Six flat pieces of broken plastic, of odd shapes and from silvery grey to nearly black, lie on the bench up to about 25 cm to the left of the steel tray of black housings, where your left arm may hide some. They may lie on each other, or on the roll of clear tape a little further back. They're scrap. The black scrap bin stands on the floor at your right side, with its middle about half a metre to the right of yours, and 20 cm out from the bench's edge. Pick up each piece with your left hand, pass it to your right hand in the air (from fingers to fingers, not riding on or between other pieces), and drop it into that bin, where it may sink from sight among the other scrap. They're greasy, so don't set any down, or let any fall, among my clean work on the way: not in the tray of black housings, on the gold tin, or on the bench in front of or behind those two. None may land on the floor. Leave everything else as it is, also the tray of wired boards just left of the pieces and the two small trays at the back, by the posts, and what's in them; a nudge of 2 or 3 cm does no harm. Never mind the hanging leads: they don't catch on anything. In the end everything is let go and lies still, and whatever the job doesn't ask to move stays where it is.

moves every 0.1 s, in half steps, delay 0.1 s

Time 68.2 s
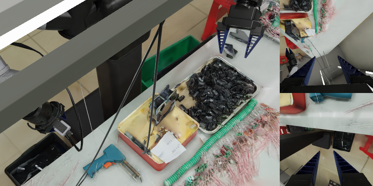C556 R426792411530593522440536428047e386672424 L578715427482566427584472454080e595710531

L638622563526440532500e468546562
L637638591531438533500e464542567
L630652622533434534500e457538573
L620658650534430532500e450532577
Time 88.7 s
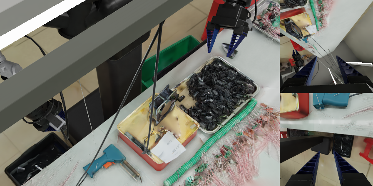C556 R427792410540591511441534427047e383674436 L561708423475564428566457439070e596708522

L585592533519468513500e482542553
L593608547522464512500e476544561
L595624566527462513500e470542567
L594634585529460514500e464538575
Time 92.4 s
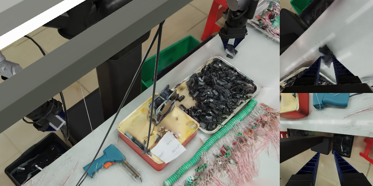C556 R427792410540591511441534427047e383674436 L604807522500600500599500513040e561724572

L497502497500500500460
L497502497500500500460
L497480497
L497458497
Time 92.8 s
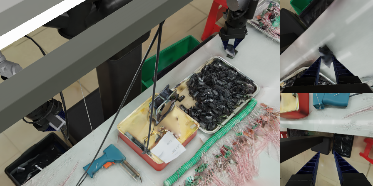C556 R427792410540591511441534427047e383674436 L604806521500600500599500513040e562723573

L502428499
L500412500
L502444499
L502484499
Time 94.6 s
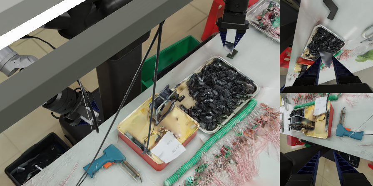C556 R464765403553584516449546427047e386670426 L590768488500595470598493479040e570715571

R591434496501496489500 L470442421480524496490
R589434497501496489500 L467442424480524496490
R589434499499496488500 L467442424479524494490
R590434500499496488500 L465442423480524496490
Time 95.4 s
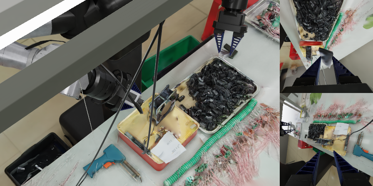C556 R501738404563575520459554427047e398668405 L577744456492583445585477452040e584714556

R590432509500498487500 L463442425480524496490
R589432511500498487500 L463440425478522496490
R588432514501498489500 L461440426478522496490
R587432518501496489500 L459442426480524497490
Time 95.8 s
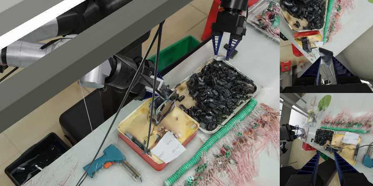C556 R521723408569569523465559427047e410663395 L568730439483573434574465442040e591714542

R587432520500496487500 L459442426480524496490
R588432522500498487500 L462442428480524496490
R586430523501498489500 L460442428480522496490
R571440521500498492500 L467450439489512499490
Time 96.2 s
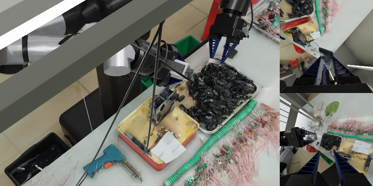C556 R537712412573564525470562427047e422658390 L560720426474565428563455437040e594713529

R557452516 L473460452
R531474507 L481474472
R512488499 L484486488
R503496497 L488492495
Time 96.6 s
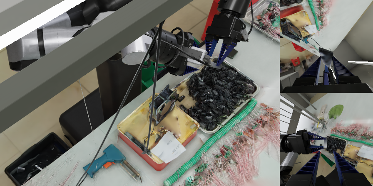C556 R546704415574562525472562427047e431654388 L555712418472563427561454436040e596710518

L486490496
L488490495
L489492497
L491494497
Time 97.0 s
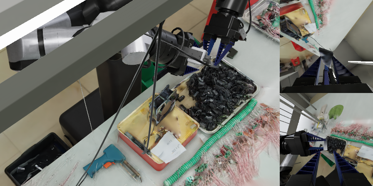C556 R546704415574562525472562427047e431654388 L553710417472563427561454436040e596709515

L491494497
L491494498
L493494498
L493496498
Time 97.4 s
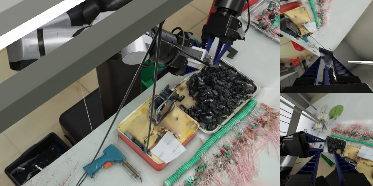C556 R546704415574562525472562427047e431653388 L552709417472563427561454436040e596708514

L493496498
L493496498
L493496498
L493496498
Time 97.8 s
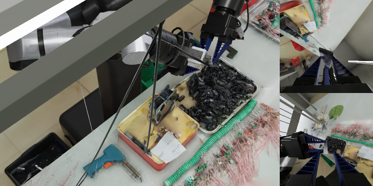C556 R546704415574562525472562427047e431653388 L551708416472563427561454436040e596707513

L493496498
L493496498
L493496498
L493496498
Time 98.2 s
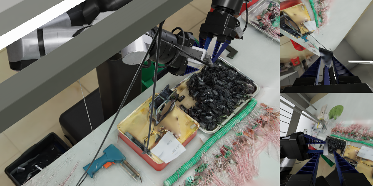C556 R546704415574562525472562427047e431653388 L550708416472563427561454436040e596707512

L494496500
R500500500500500500460 L496498499
R500500500500500500460
R500500500500500500467
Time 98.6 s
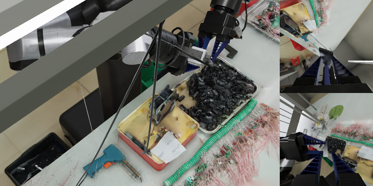C556 R546704415574562525472563427023e431653388 L549707416472563427561453436040e596706511

R500500500501500502486
R498502499501500502489
R498500499500502500489
R498500499500502500489
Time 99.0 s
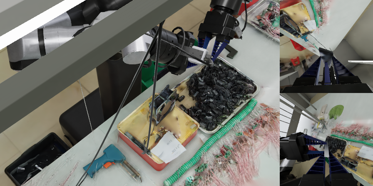C556 R546704415574562525472563427011e431653388 L549707415472563427561453436040e596706511

hold
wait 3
L500500500500500500540
L500500500500500500540
L500500500500500500540
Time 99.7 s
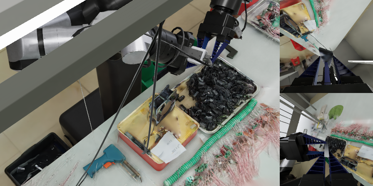C556 R546704415574562525471563427012e430653388 L549707415472563427561453436055e596706511

L500500500500500500527
L500500500500500500512
hold
hold
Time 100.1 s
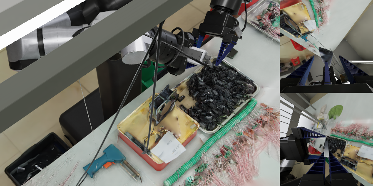C556 R546704415574562525471563428012e430653388 L549707415472563427561453436092e596706511

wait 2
L512474532
L525448562
L522460539
L507488508
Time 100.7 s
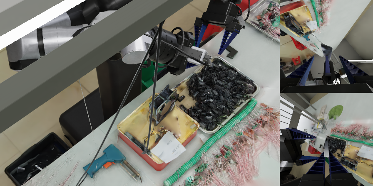C556 R546704415574562525471563427012e430653388 L551701423471563428561454436092e598703515

hold
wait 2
R494510485501502502490e496502499
R473532445503510510490e481512499
R439566393508522519490e459526502
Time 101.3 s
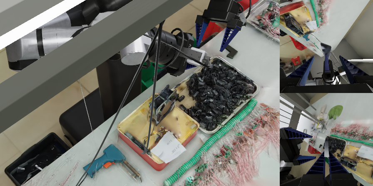C556 R545705412574563524470562428012e429654389 L551700423472563427561453436092e598702516

R398602359516532526490e440536507
R350632353525536534490e426544518
R301650369532538538490e417548529
R262658408540540538490e409548544
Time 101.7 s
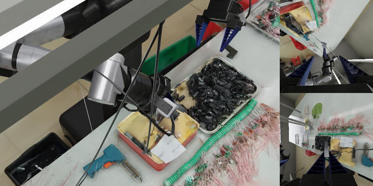C556 R514731382562576518440561448012e413663393 L551700423472563427561453436092e598702516

R237654463548540534490e407544561
R233636521554538526490e411546572
R254608571555536515490e421538580
R283580604550534508490e433528584
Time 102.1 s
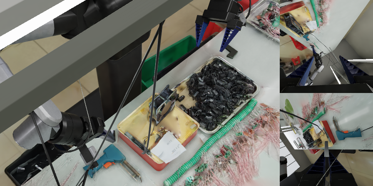C556 R467756381554579529421560483012e398671404 L551700423472563427561453436092e598702516

R319552620545532503490e447520582
R363528616537528499490e461512572
R405514595529522498490e475508555
R447506560516514497490e485504534
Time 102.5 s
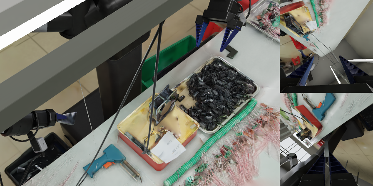C556 R431766406561568540421558520012e387675420 L551700423472563427561453436092e598702516

R480502525506506498490e494500514
R495498506
hold
hold
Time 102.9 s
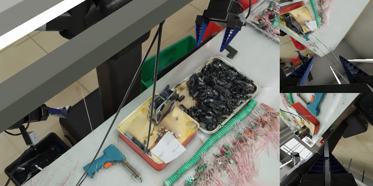C556 R428766409562567540422558523012e386676423 L551700423472563427561453436092e598702516

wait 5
R490512495497502503490e499502502
R466542477484504509490e493514512
R429580458469508515490e486534529
R397614447458512521490e482554539
R369644451454510528490e484572544
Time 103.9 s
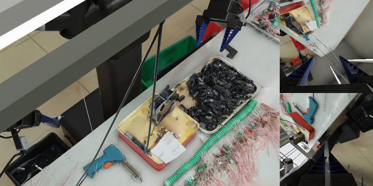C556 R414781402556580522417554515012e384683428 L551700423472563427561453436092e598702516

R350666472456506536490e490592545
R350684501464500540490e500608544
R365696538473490541490e514620540
R397700568480478539490e531628533
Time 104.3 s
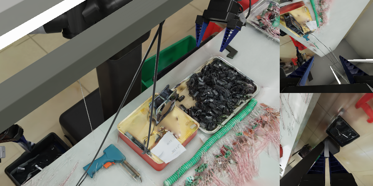C556 R385814400533594500406533502012e383700437 L551700423472563427561453436092e598702516

R436694592490466536490e545626526
R476678595497454532490e557620516
R511656586500446527490e565608510
R535628569502446520490e568590505
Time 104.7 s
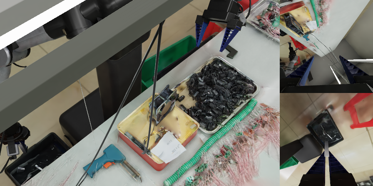C556 R372852419508600498404507472012e392724442 L551700423472563427561453436092e598702516

R547598553501450512490e563572500
R544568529500458508490e549550498
R528538517502474506490e530530497
R515514502500492500490e514512498
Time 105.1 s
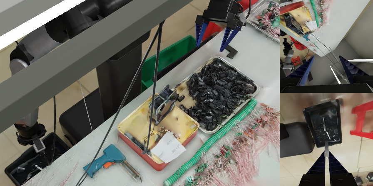C556 R380871429499600500419499442012e403738443 L551700423472563427561453436092e598702516

R503504497
hold
R505502496
R505502496
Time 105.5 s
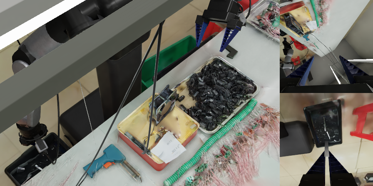C556 R380872429498600500420499440012e405739442 L551700423472563427561453436092e598702516

R503502497
R504500499
hold
hold
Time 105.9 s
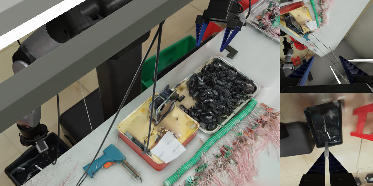C556 R382872428499600500420499440012e405739442 L551700423472563427561453436092e598702516

R496500501
hold
hold
hold
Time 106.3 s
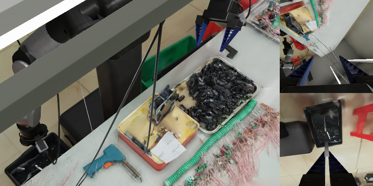C556 R381872429499600500420499440012e405739442 L551700423472563427561453436092e598702516

hold
R502500499500500500537
R502500499500500500537
R500500500500498500527
R498500501500498500508
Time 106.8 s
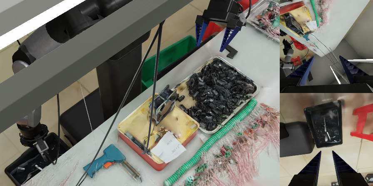C556 R381872429499600500420499440042e405739442 L551700423472563427561453436092e598702516

hold
hold
hold
R505474496501500498500
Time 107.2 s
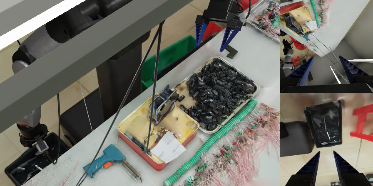C556 R381872429499600500420499440046e404738442 L551700423472563427561453436092e598702516

R512448492501498496500
R518420490502492491500
R531404491502492487500
R528396488502494487500
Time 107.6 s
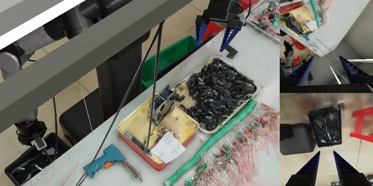C556 R383859426503600500421502439046e393725443 L551700423472563427561453436092e598702516

R530396489502494487500
R528396488503494489500
R527396486503496489500
R531398485502496487500
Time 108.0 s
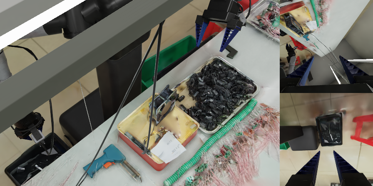C556 R389838423511599502423510437046e384704441 L551700423472563427561453436092e598702516

R535400485502494487500
R549408481502494487500
R563416479502492485500
R575424478502492485500
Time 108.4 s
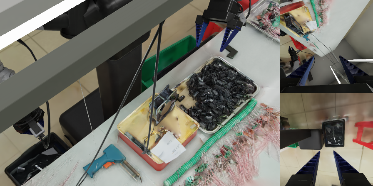C556 R398818419521598504426519435046e381687438 L551700423472563427561453436092e598702516

R577428477504494484500
R581430478503494482500
R581432476502492485500
R583432477502492485500
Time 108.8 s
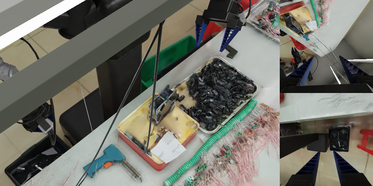C556 R416801413533594507432529432046e382677436 L551700423472563427561453436092e598702516

R582432476503492482500
R546460486501496489500
R513488494
hold
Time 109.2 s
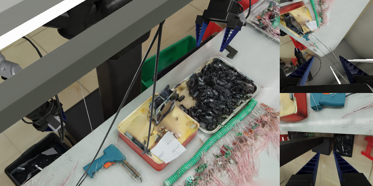C556 R427792410540591509437535431046e383673436 L551700423472563427561453436092e598702516

hold
hold
L506504500e499504504
L523516500502496499500e498512513
L544532501502492499500e496524522
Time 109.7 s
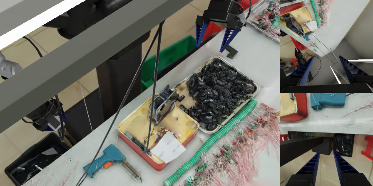C556 R427792410540591509437535431046e383673436 L552701423472563428561453436092e597703517

L566550505506488498500e492534536
L583570513510484499500e488538545
L597588525512482499500e485544555
L608608541516480497500e478546565
